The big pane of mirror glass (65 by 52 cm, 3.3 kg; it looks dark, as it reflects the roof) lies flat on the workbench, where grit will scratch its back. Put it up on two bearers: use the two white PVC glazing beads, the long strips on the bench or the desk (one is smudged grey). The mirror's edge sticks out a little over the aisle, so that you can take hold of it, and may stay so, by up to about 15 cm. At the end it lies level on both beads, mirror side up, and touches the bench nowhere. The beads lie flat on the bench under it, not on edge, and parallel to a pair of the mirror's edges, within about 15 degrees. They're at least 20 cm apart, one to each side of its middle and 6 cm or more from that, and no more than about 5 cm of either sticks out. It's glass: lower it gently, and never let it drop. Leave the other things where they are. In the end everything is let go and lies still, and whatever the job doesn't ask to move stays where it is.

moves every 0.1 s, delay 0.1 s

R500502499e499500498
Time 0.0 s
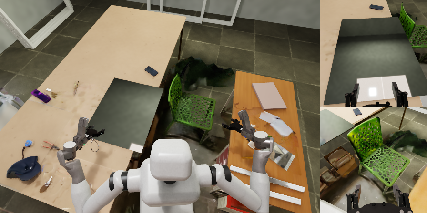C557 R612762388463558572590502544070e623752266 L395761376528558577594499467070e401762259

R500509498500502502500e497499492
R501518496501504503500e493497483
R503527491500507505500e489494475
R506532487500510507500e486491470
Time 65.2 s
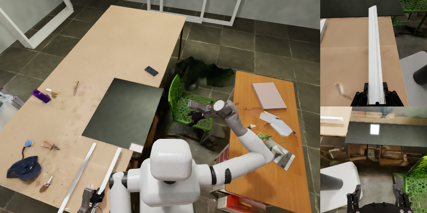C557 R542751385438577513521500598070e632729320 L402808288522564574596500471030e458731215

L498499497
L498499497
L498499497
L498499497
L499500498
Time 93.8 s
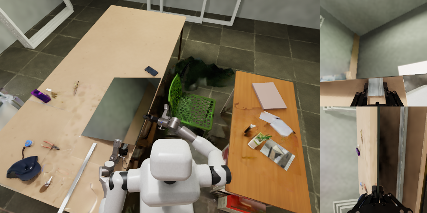C557 R465787413415533542532594491005e583772334 L429820363521564574596500473031e432764235

L500500500500500500520
L500500500500500500520
L500500500500500500518
L500500500500500500505
hold
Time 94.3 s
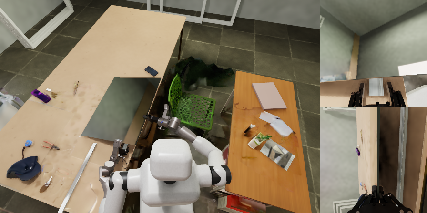C557 R465787413415533542532594491005e583772334 L429820363521564574596500473049e432764235

hold
hold
L495486485500500500513
L489472471500500500513
L480468465497500501511
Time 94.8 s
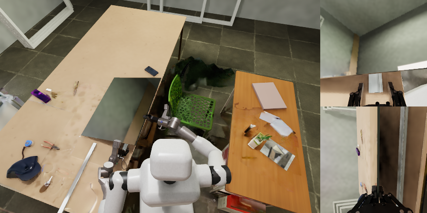C557 R465787413415533542532594491005e583772334 L428816360521564574596499473057e432761232

L474470465495500502500
L469471467495501502500
L479484480497500501500
L489496493e492485495
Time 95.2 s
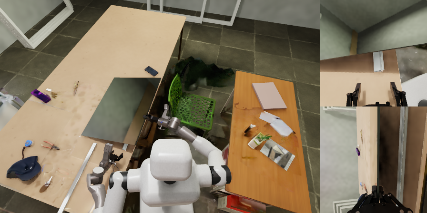C557 R465787413415533542532594491005e583772334 L420804347522567571596498472064e433750224

Le492490498
L501501498
hold
hold
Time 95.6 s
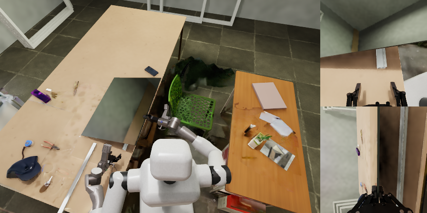C557 R465787413415533542532594491005e583772334 L418804346521568570596499473064e431747223

hold
L485488501500500500506
L470477502501500500506
L458473503
L457473503
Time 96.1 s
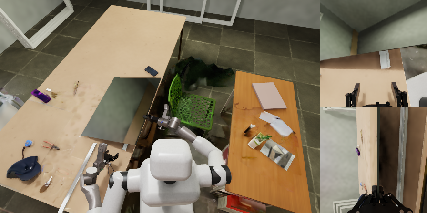C557 R465787413415533542532594491005e583772334 L412798346522567571596498472069e428746224

L457472504501498502500
L457471504501498502500
L458471504
L457471504501498502500
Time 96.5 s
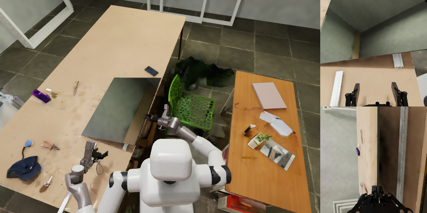C557 R465787413415533542532594491005e583772334 L396787347521567571596499473069e420745226

L473482503
L490493502
hold
hold
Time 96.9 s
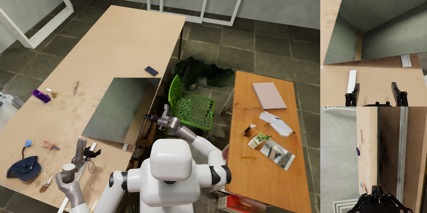C557 R465787413415533542532594491005e583772334 L388781348519567572597501475069e416744229

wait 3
L494503497e499499500
L479512488498499502500e499495498
L460524473494498504500e498489497
L444535456490497506500e497484495
L433542438486497507500e496481494
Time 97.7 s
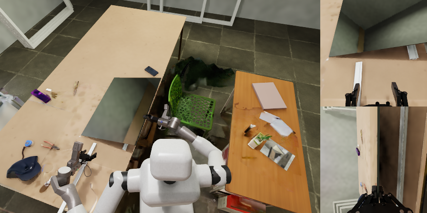C557 R465787413415533542532594491005e583772334 L377787340515571569597503475069e415741228

L431545420483497508500e496478494
L433542403480498507500e497476494
L441537390478499506500e496476495
L449528385477499505500e496477496
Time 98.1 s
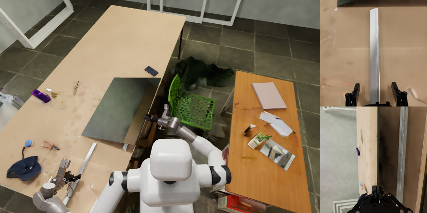C557 R465787413415533542532594491005e583772334 L352804306506587550597507475069e413733226

L462519387478499502500e496479498
L473509400481499501500e496481499
L483502421484500500500e498485499
L492499451490500499500e498491500
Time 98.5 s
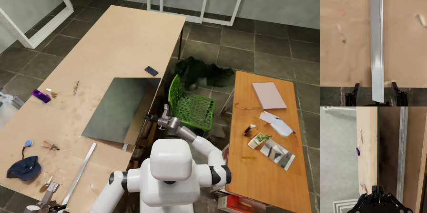C557 R465787413415533542532594491005e583772334 L339811268504597526596503474069e412726225

L497499480496500500500e499496500
L499500494
hold
hold
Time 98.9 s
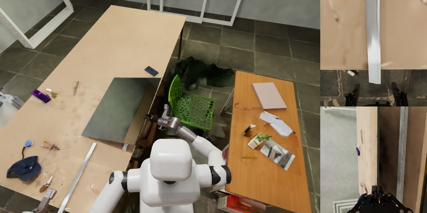C557 R465787413415533542532594491005e583772334 L338811256505598517597500474069e412724225

hold
L499502498500500500495
L499504499500500500495
L499505499
L499505500
L499505500
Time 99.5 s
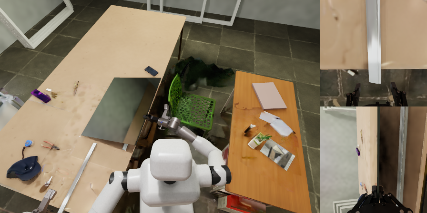C557 R465787413415533542532594491005e583772334 L337812255505598517597500474065e412724225

L500505500
L500505500
L499505500
L499505500
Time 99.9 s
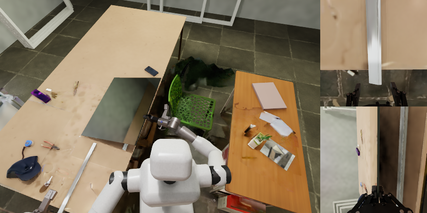C557 R465787413415533542532594491005e583772334 L337813255505598517597500474065e411725225

L499505500
L499505499
L499506500500501500500
L499505500
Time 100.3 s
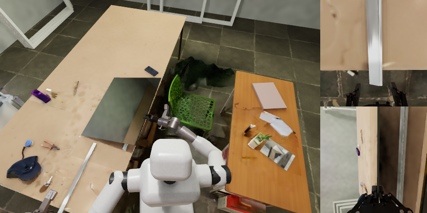C557 R465787413415533542532594491005e583772334 L337815255505598517596500474065e411726226

L500504501500500500495
L500504500500500500495
L500505500
L500506500
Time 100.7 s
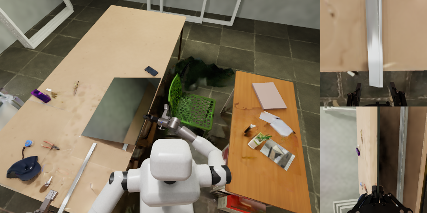C557 R465787413415533542532594491005e583772334 L337817255505598517596500473061e410727226

L500506501
L500505501
L500505501
L500504500
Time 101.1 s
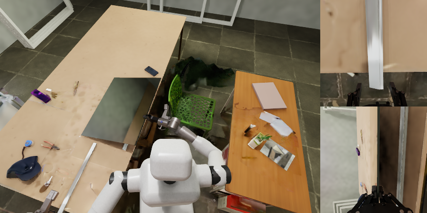C557 R465787413415533542532594491005e583772334 L337818255505598517596500473061e410728226

L500504500500500500495
L500504500500500500495
L500504501
L500504501500500500495
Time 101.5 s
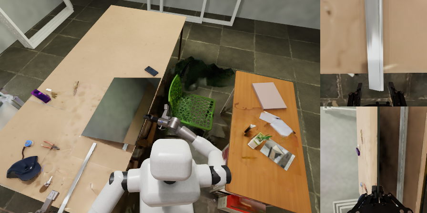C557 R465787413415533542532594491005e583772334 L337820255505598517596500473057e410728227

L500504501
L500503500500500500460
L500501500500500500460
L499501500500500500460
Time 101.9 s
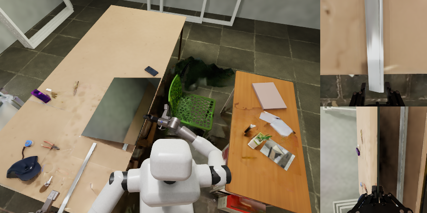C557 R465787413415533542532594491005e583772334 L337821255505598517596500473036e410729227

L500501501500500500469
L500501501500500500470
L500500500500500500470
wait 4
L501496504
L502492508
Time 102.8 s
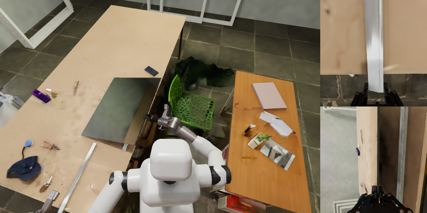C557 R465787413415533542532594491005e583772334 L337821255505598517596500473031e410729227

L504493512
L505497513
L505499514
L505499514
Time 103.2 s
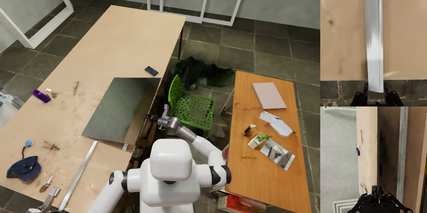C557 R465787413415533542532594491005e583772334 L338819259505598517596500473031e410728227

L505499514
L505499514
L505500514
L504500511
